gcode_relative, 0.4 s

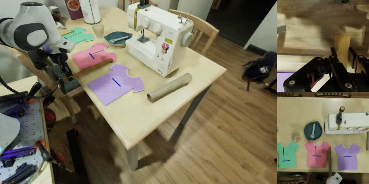R 293 203 33, -3 -2 -100, -19 98 -2, 25. Camera 351 -428 552, 32 53 -78, 86 -50 1

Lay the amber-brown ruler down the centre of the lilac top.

G91 G1 X6.7 Y-45.4 Z0.2 A-0.1 B0.0 C-0.1 S0.0
